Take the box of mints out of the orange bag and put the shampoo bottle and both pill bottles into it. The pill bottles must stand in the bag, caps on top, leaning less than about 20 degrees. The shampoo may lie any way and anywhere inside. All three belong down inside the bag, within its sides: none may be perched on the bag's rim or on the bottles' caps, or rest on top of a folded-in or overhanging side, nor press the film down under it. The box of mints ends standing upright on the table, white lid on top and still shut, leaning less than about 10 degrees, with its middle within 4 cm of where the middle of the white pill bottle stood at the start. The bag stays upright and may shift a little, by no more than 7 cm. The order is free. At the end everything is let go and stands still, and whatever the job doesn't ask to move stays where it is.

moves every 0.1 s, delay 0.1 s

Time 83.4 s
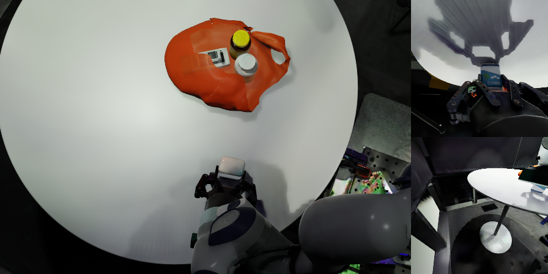C579 R520864295516570569403500523060e595734257

R501502500499500500529
R500500500500500500521
R499496499500500501513
R498494499
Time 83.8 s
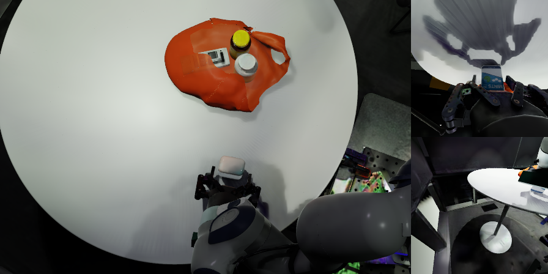C579 R520866296517571569403501523088e594734257

R498494499
R499494500
R499494500
R500495500
R500496500
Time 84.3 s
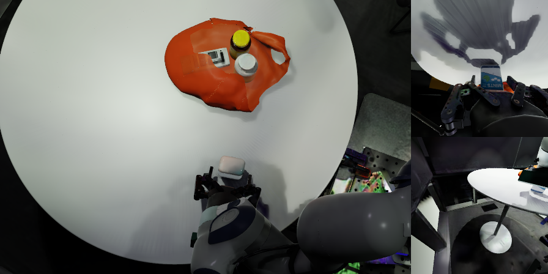C579 R520865296516571569403500523088e594734257

R501498500
R502500499
R499485484
R496469468
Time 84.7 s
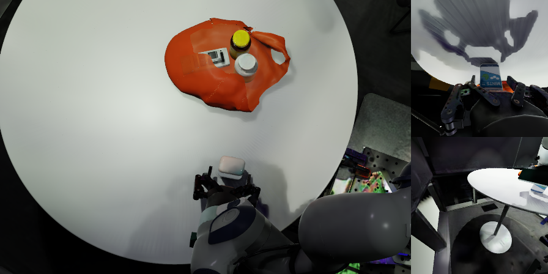C579 R519864295516571569403499523088e596733256

R494454455
R492444448
R495457462
R498474480
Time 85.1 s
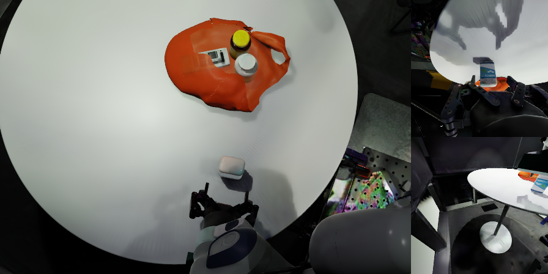C579 R516851281514571569403497523088e600731253

R501490495499500496500
R502499503499501496500
R500502503499501497500
R498502502
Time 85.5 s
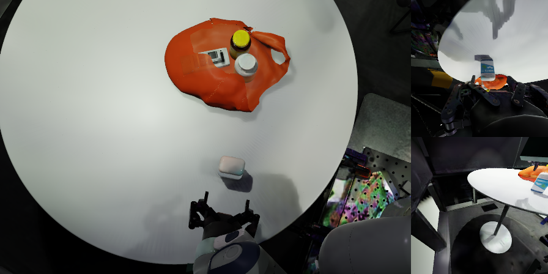C579 R517848280515571569403499522088e603731252

R498502500
R498503499
R498502499
R499501499
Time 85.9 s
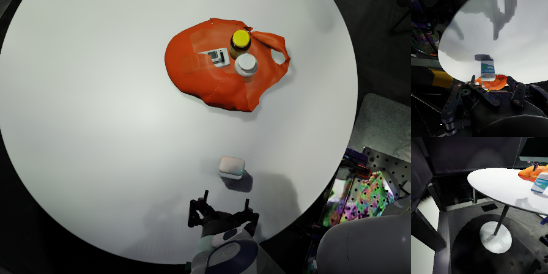C579 R517848280516571569403500523088e602731252

hold
hold
hold
hold
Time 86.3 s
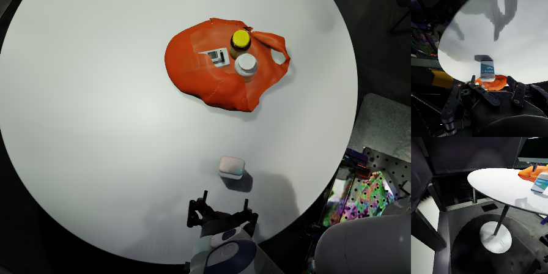C579 R516848280516571569403500523088e602731252

hold
hold
hold
hold
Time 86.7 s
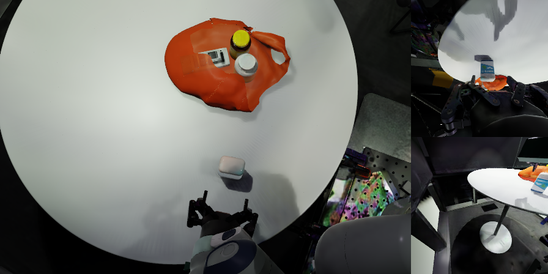C579 R516848280516571569403500523088e602731252

hold
hold
hold
hold
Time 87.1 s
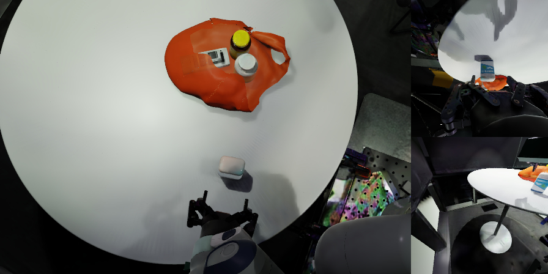C579 R516848280516571569403500523088e602731252

hold
hold
hold
hold
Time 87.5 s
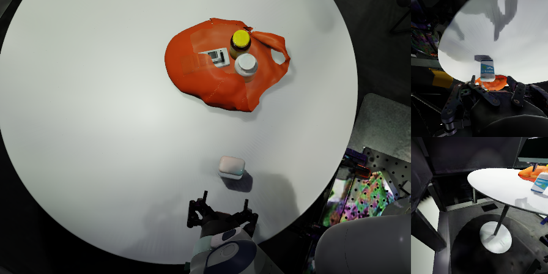C579 R516848280516571569403500523088e602731252

done
